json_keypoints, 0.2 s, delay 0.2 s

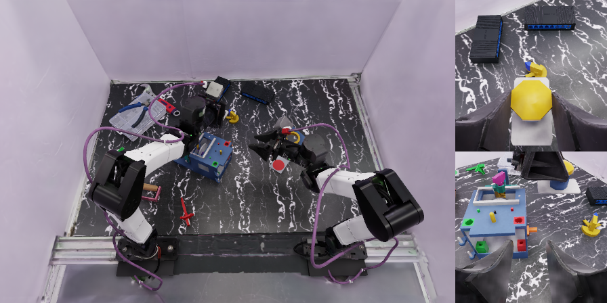R 309 -53 183, 50 87 1, 87 -50 -1, 36. L 443 71 182, 85 -43 -30, -46 -89 -3, 40. Camera -178 29 962, 50 1 -87, -1 -100 -1
{"right": {"points": [248.9, -156.6, 182.5, 284.8, -38.7, 183.5, 333.2, -66.8, 183.0]}, "left": {"points": [340.4, 122.6, 217.6, 428.8, 44.3, 180.7, 456.4, 97.6, 182.7]}}

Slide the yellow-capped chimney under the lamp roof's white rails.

{"right": {"points": [238.6, -152.6, 173.1, 269.8, -33.5, 179.7, 319.8, -60.1, 179.6]}, "left": {"points": [317.6, 129.8, 208.4, 416.6, 68.5, 177.9, 425.7, 86.3, 178.0]}}
